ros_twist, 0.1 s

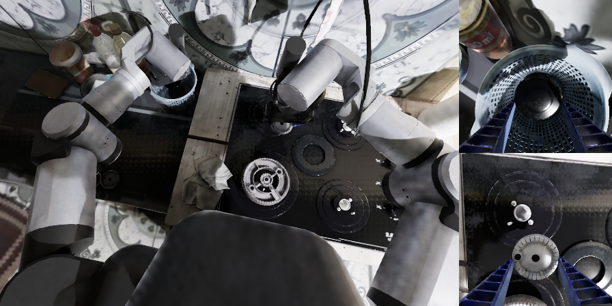R 464 -99 178, 20 2 -98, 11 -99 0, 65. L 596 299 106, 38 26 -89, 56 -83 0, 66. Camera 139 -1 800, 31 6 -95, 19 -98 0

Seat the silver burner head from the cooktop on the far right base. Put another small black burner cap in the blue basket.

right_twist: {linear: {x: 0.009, y: -0.042, z: 0.002}, angular: {x: 0.00, y: 0.00, z: 0.00}}
right_gripper: {position: 0.048}
left_twist: {linear: {x: 0.041, y: 0.011, z: -0.127}, angular: {x: 0.00, y: -0.04, z: -0.01}}
left_gripper: {position: 0.050}
